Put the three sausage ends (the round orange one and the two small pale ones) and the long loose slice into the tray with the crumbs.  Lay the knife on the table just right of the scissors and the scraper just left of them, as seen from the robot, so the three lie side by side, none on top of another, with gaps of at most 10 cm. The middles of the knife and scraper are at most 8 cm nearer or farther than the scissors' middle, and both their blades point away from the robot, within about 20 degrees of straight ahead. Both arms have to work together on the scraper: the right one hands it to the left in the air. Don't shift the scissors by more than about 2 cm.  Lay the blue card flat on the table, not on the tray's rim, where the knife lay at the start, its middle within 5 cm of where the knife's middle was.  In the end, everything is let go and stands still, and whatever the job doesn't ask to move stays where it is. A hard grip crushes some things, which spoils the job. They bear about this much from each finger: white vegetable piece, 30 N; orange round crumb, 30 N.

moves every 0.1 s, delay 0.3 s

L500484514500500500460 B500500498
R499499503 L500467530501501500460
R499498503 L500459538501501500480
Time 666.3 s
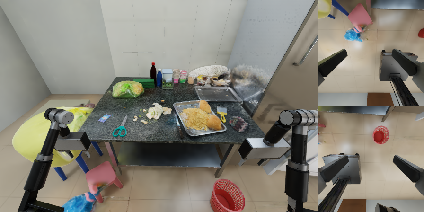C536 R606645332502600504600498501082e617642279 L394659351500600500600500500082e386640288 E500537

R500499502 L500459537501501500491
L500475522
L501491508
L501498502
L501499502
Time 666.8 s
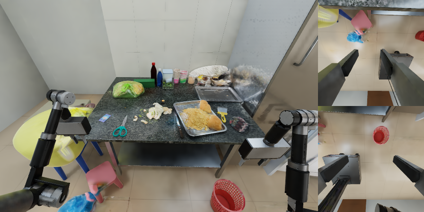C536 R606645332502600504600498501082e617642279 L394643366500600501600500501039e387631301 E500537

hold
B504496500
B507493500
B510489500
B513487500
B514486500
B514486500
B514486500
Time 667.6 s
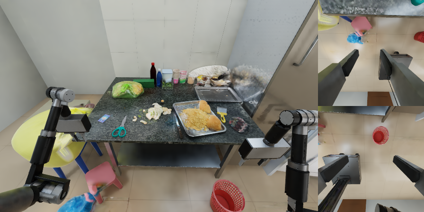C537 R606645332501600504600498501082e618642279 L394643365500600501600500501038e387629301 E500537

B514486500
B514485500
B514485500
B514485500
B514486500
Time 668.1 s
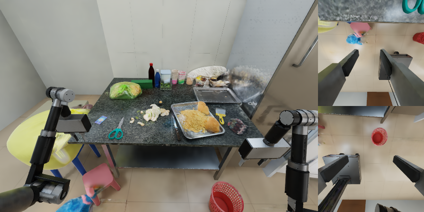C537 R604651330501600504600498502082e615647277 L391648361500600501600500502038e385635298 E500537

B514486500
B514486500
B514486500
B514486500
B514486500
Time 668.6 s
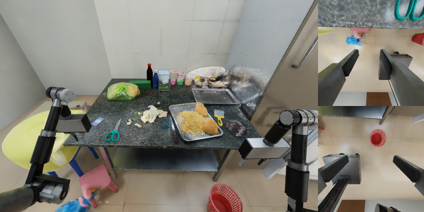C536 R604644332501600504600498502082e616641279 L392642364500600501600500501038e386628300 E500537

B514486500
B514486500
B513486500
B513486500
B514486500
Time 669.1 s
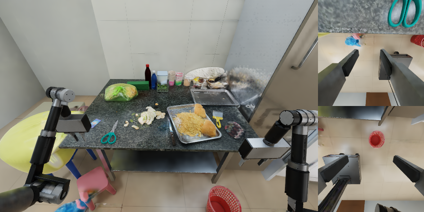C537 R611647329501600504600498503082e622643276 L398644360500600501600500502038e392631296 E500537

B514486500
B514485500
B514485500
B514485500
B514486500
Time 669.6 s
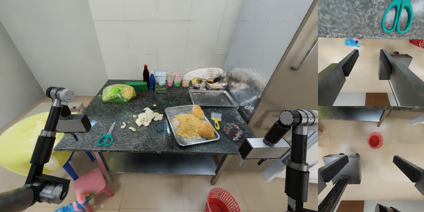C537 R608647331501600504600498501082e619643278 L396644364500600501600500501038e389631300 E500537

B514486500
B514486500
B514486500
B514486500
B514486500
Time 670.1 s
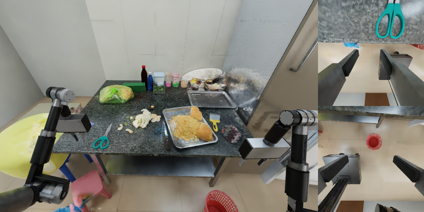C536 R605644331501600504600498502082e617641278 L393641362500600501600500502038e386628298 E500537

B514486500
B514486500
B514486500
B514486500
B514486500
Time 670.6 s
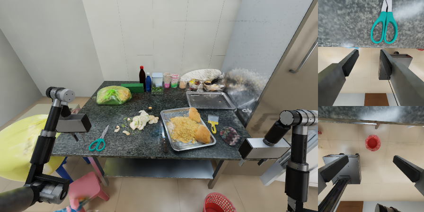C536 R608645333501600504600498503082e620642281 L395643364500600501600500502038e389629300 E500537

B514486500
B514486500
B514485500
B513485500
B513485500
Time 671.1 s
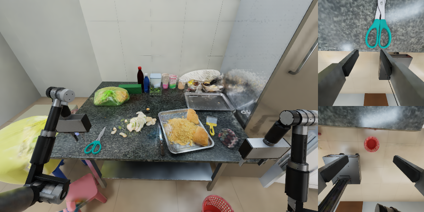C537 R606645331501600504600498501082e617642278 L394643364500600501600500501038e387629300 E500537

B514486500
B514486500
B514486500
B514486500
B514486500
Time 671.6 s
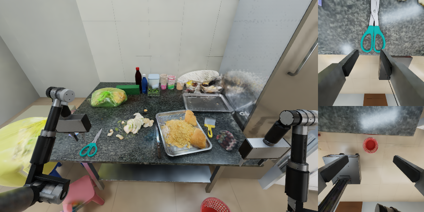C537 R607642335501600504600498501082e618639282 L395640368500600501600500501038e388626304 E500537

B514486500
B514486500
B514486500
B514486500
B514486500
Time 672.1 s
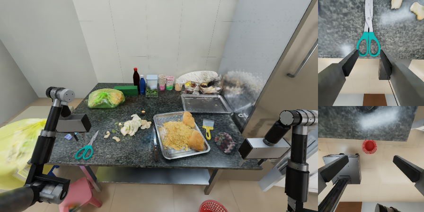C537 R608647330501600504600498502082e619643277 L396644363500600501600500501038e389631299 E500537

B514486500
B514486500
B514486500
B514485500
B514485500
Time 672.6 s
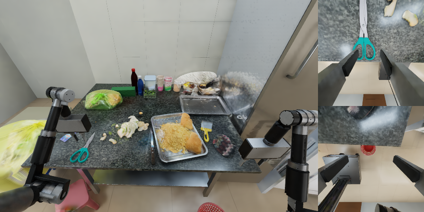C537 R610648335501600504600498502082e622645282 L398646366500600501600500501038e392632303 E500537

B514485500
B510489500
B507493500
hold
hold
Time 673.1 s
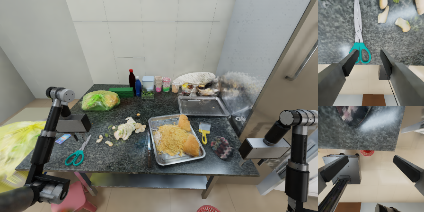C537 R607644330501600504600498501082e618640277 L395641364500600501600500500038e388628300 E500537

hold
hold
E580563
E580563
E538525
E505501
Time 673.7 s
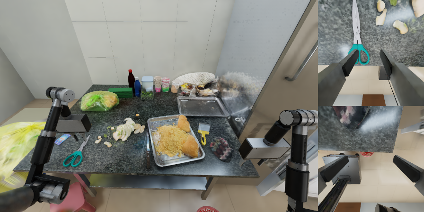C537 R609644334501600504600498504082e622641281 L397642363500600501600500503038e391628299 E502539

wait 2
L501500501e500499501
L504502506499498500500e501496504
L509505512497497500500e502491508
L513508516495496500500e503487512
L515511519494494499500e504484515
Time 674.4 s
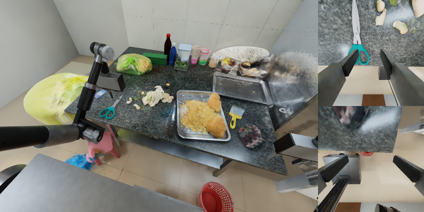C549 R632643297502600503597498474082e628639243 L437641387501600500597500474038e413626327 E516550

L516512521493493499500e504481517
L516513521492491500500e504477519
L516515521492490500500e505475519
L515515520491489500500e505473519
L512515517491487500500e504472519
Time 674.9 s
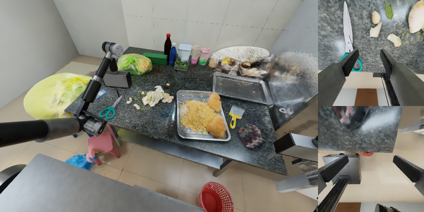C549 R632643297502600503597498474082e628639243 L445648397502599488599496487038e415617335 E516550

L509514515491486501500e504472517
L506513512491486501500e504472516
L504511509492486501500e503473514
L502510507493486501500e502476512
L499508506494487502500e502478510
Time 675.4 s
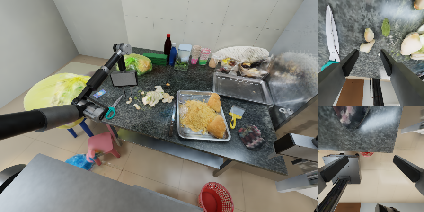C549 R632643297502600503597498474082e628639243 L452656405507596473599496512038e417604344 E516550

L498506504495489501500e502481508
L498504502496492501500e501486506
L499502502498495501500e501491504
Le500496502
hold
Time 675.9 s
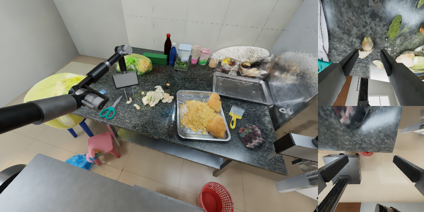C549 R632643297502600503597498474082e628639243 L452661407512593464595501533038e418594349 E516550

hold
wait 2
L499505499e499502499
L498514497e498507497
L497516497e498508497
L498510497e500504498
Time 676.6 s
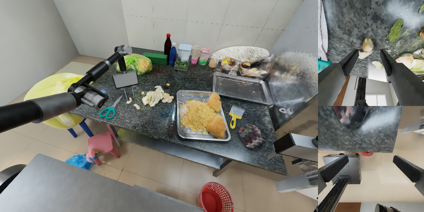C549 R632643297502600503597498474082e628639243 L452661408512593465594501534038e418593349 E516550

L499502499
hold
hold
hold
L500501500500500500495
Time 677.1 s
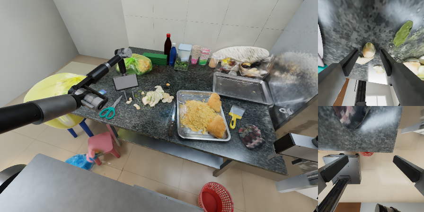C549 R632643297502600503597498474082e628639243 L452665407512593465594501534038e417594348 E516550

L500500500500500500495
L501500500500500500494
L500500500500500500494
L500500500500500500494
L500500500500500500494
L500500500500500500494
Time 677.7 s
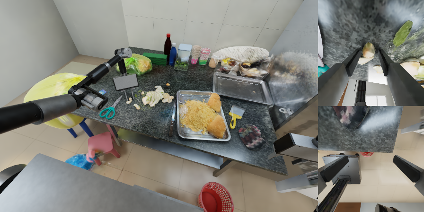C549 R632643297502600503597498474082e628639243 L452665408512593465594501534031e417594348 E516550

L500500500500500500494
L500500500500500500494
L500500500500500500494
L500500500500500500494
L500500500500500500494
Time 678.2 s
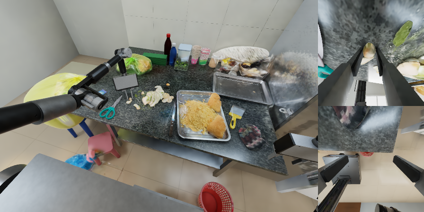C549 R632643297502600503597498474082e628639243 L452665408512593465594501534022e417594348 E516550

L500500500500500500494
L500500500500500500494
L500500500500500500495
L500500500500500500495
L500489500500500500507
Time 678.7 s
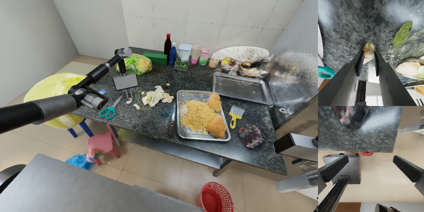C549 R632643297502600503597498474082e628639243 L452665408512593465594501534016e417594348 E516550

L500478500
L514468492502503498500
L528461483504506496500
L537464478508511493500
L540470475510514492500
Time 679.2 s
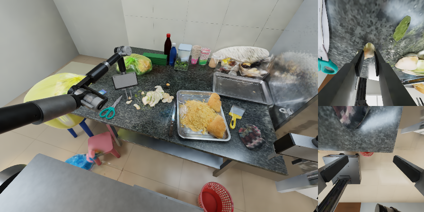C549 R632643297502600503597498474082e628639243 L452659406511593465594501534016e417596348 E516550

L541472474511515492500
L541470474511516493500
L524484484506509496500
L507496496
hold
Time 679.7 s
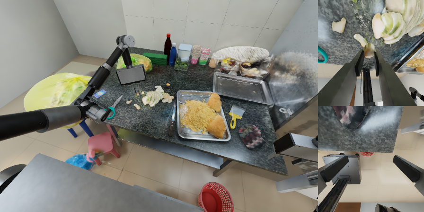C549 R632643297502600503597498474082e628639243 L471640395517596477598485512016e420606342 E516550

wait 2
L505502499e502500500
L521506495502502501500e507500499
L542511489504504501500e513501498
L561515481506506501500e519501496
L573519471507507500500e524502494
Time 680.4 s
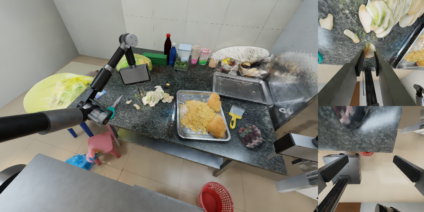C549 R631643297502600503597498475082e628639243 L478638392518597481598483505016e425608340 E516550

L582522460507509499500e527502492
L585523450507510498500e530501491
L583522441506510497500e530501490
L576521436505510497500e529500489
L566519435504509497500e527500489
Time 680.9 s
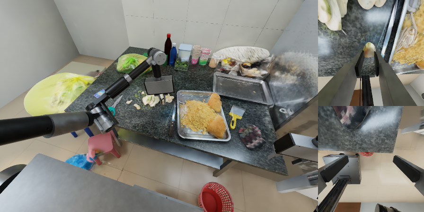C549 R632643297502600503597498474082e628639243 L518648375517598491598482490016e436609337 E516550

L553516441503508496500e522500490
L538512453502507497500e516500492
L521508471501504499500e510500495
L508503488e504500498
L501500497
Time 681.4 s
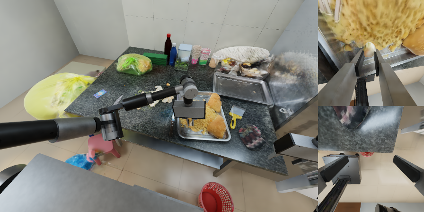C549 R632643297502600503597498474082e628639243 L548657347523597494594476476016e447609333 E516550

hold
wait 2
L500505500e499502499
L500512500e498505498
L500513500e498505497
L499507500e498503499
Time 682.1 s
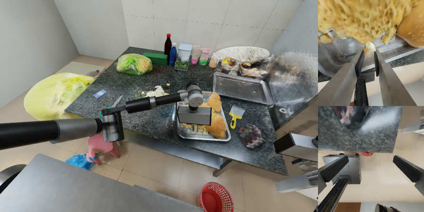C549 R632643297502600503597498474082e628639243 L553658341524597494593476473016e450609331 E516550

hold
hold
hold
hold
L500500500500500500522
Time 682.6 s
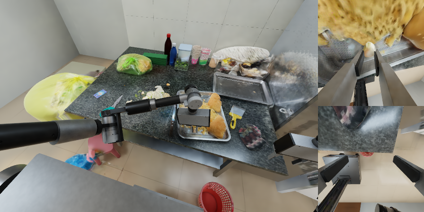C549 R632643297502600503597498474082e628639243 L552661342524597494593476474016e449610331 E516550

L500500500500500500522
L500500500500500500506e503507493
Le503507493
L501489498
L500478500
L489467513501498502500
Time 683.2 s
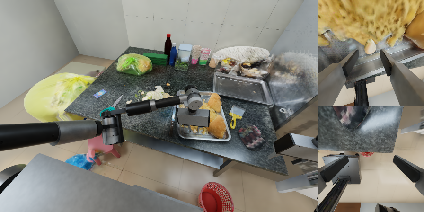C549 R632643297502600503597498474082e628639243 L552662342523597495593476473038e449610330 E516550

L477461526501495505500e501485510
L470462534501490509500e503479512
L468466535501487511500
L482480521502492507500
L496494506
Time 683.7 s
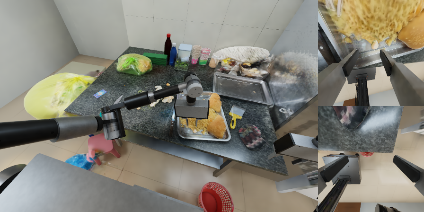C549 R632643297502600503597498474082e628639243 L545649347517598496596482478038e450606333 E516550

hold
hold
hold
hold
hold
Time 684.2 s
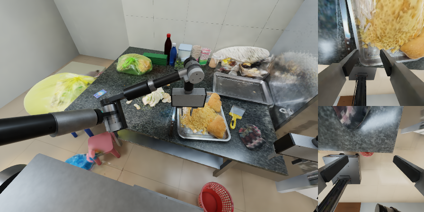C549 R632643297502600503597498474082e628639243 L539641355510599499599490488038e451599337 E516550

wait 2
L498500508e499500500
L493498531502498499500e497499502
L483497558503495498500e493499504
L470498579504493498500e491499505
L453502591505492499500e489498506
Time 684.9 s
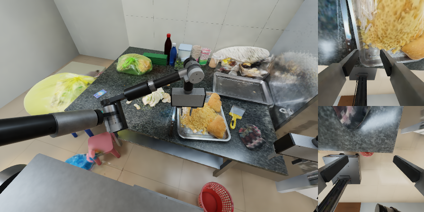C549 R632643297502600503597498474082e628639243 L538641360510600500599490488038e450600337 E516550

L437508592504493501500e488498506
L424515584502493503500e489497506
L418522570499495505500e490497505
L418528552497497505500e491496505
L425530534496499505500e491498503
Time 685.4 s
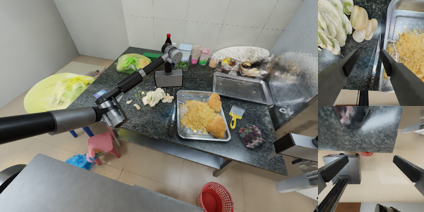C549 R632643297502600503597498474082e628639243 L510645406508599509600492498038e445599339 E516550

L437529520495500504500e493499503
L454523509495501503500e495498502
L474514503497501501500e497498502
L491505501e499499501
L499501500
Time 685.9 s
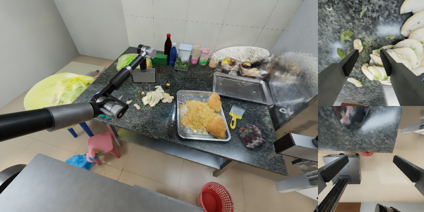C549 R632643297502600503597498474082e628639243 L477658423500600503600500499038e442599340 E516550

hold
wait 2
L499506501e500499501
L500518501e499501500
L499520500e499501500
L499509499e500500500
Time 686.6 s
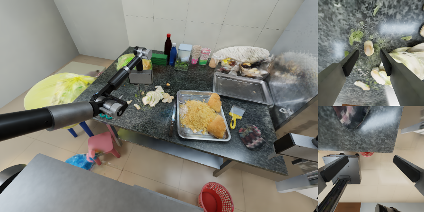C549 R632643297502600503597498474082e628639243 L472661424500600501600500498038e441599340 E516550

L500502499
hold
hold
hold
L500500500500500500495
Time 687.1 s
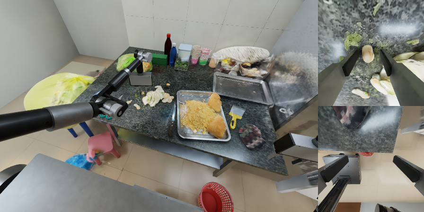C549 R632643297502600503597498474082e628639243 L472665424500600502600500499038e441600340 E516550

L500500500500500500495
L499500500500500501494
L500500500500500500494
L500500500500500500494
L500500500499500500494
L500500500500500500494
L500499500500500500494
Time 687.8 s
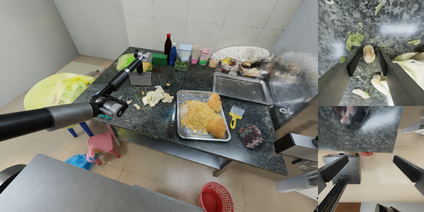C549 R632643297502600503597498474082e628639243 L472665424499600502600501499028e441599340 E516550

L500501500500500500494
L500500501500500500494
L500500499500500500494
L500499500500500500494
L500501500500500500494
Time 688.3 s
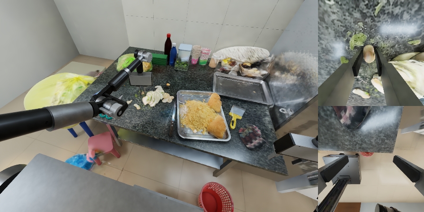C549 R632643297502600503597498474082e628639243 L472665424499600502600501499019e441599340 E516550

L500500500500500500494
L500500500500500500495
L500500500500500500495
L500489500500500500507
L500478500
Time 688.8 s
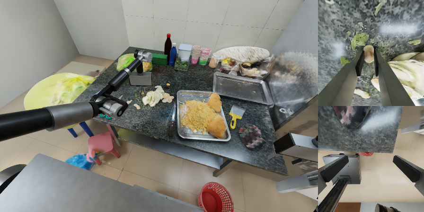C549 R632643297502600503597498474082e628639243 L472665424499600502600501499015e441599340 E516550

L517467498502504499500
L534460495503507497500
L545463493506511495500
L548467492508515494500e507506494
L528483494505509497500e499505498
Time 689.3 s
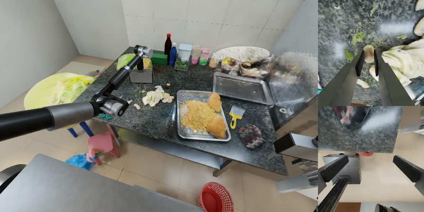C549 R632643297502600503597498474082e628639243 L478655422501600502600499494015e443599340 E516550

L505496499
hold
hold
hold
L508502500501502500500e501500500
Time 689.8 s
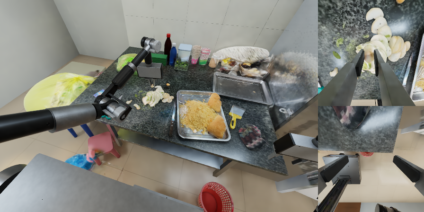C549 R632643297502600503597498474082e628639243 L491645420507599510598495480015e446598338 E516550

L530506501505507499500e505500498
L556512500509512498500e510499496
L576517493511516498500e515498495
L586521484512518498500e517498493
L587522477511519497500e518498492
L577522474509517496500e517498492
L559518476507513497500e513499493
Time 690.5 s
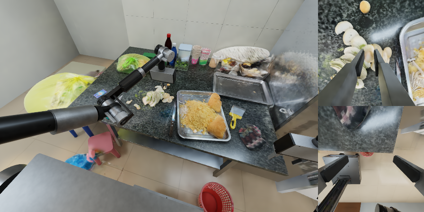C549 R632643297502600503597498474082e628639243 L522651419515596524591496458015e451598337 E516550

L535512483504508499500e508500496
L513505492502503500500e503500498
L502501499
hold
hold
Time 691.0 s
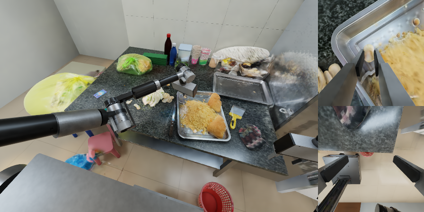C549 R632643297502600503597498474082e628639243 L548659409525592530581497441015e457597334 E516550

hold
L500504500e500501500
L500511500e500503498
L500513500e500503498
L500508499e500502499
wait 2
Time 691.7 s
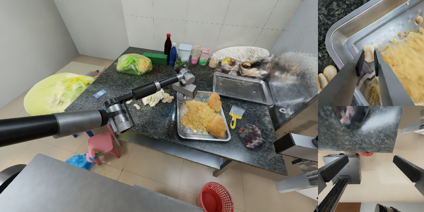C549 R632643297502600503597498474082e628639243 L548662409525592530581497441015e457598333 E516550

hold
hold
L500499500500500500530
L500499500500500500530
L500500500500500500508
Le496497504
